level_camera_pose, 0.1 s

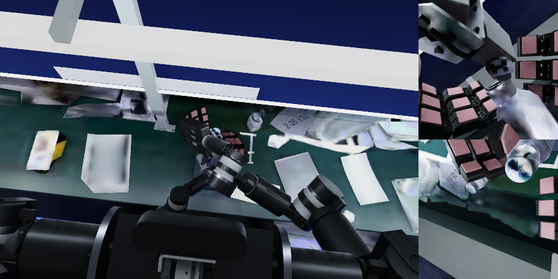R 40 1200 468, 11 99 -5, -22 7 97, 77, tips -27 90 163, -9 170 194, -13 194 170, -11 213 141. L 44 1244 458, -24 69 69, -75 32 -58, 47, tips -23 -97 160, -23 -156 169, -35 -166 136, -35 -183 108. Camera 1405, 1 94 34, 100 -2 0
R510800367511599495478507597077t500500500i500500500m500500500r500500500 L511811364476569569425532442047t500500500i500500500m500500500r500500500

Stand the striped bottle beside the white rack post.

R510795367511599496478507597075i499499499m499499499r499499499 L511811364476569569425532442046t500500501
